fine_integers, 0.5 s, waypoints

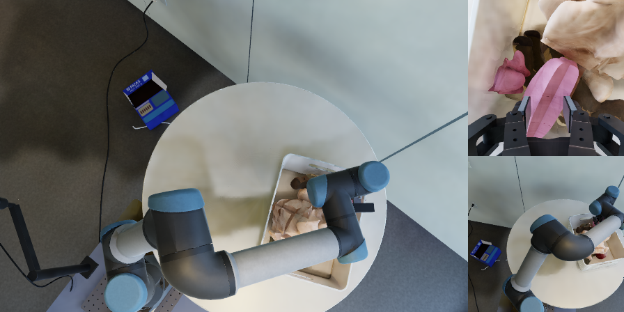R 636 -351 155, 0 0 -100, -61 79 0, 35. Camera 302 -170 1263, 20 15 -97, 59 -81 0
63576,-35116,15453,10089,-29751,-77,3517

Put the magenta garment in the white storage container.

63573,-34467,14959,6130,-30793,-109,3534
